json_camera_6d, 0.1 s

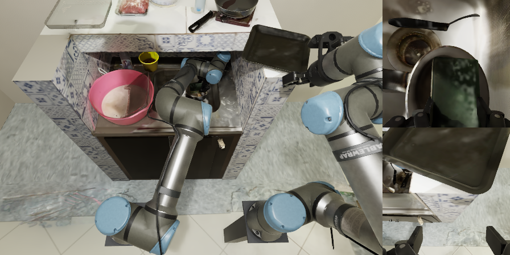R 358 -145 694, -4 6 100, 100 -3 4, 88. L 56 -268 1345, -40 36 84, -13 -93 34, 59. Camera 1085, 2 -53 -85
{"right": {"position": [0.358, -0.145, 0.694], "rotation": [-0.034, -0.998, 0.055, 0.999, -0.032, 0.044], "gripper": 0.088}, "left": {"position": [0.056, -0.268, 1.345], "rotation": [-0.907, -0.027, -0.420, -0.129, -0.933, 0.337], "gripper": 0.059}}

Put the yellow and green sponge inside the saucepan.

{"right": {"position": [0.358, -0.145, 0.694], "rotation": [-0.034, -0.998, 0.055, 0.999, -0.032, 0.044], "gripper": 0.088}, "left": {"position": [0.056, -0.260, 1.359], "rotation": [-0.910, -0.041, -0.413, -0.132, -0.915, 0.381], "gripper": 0.019}}
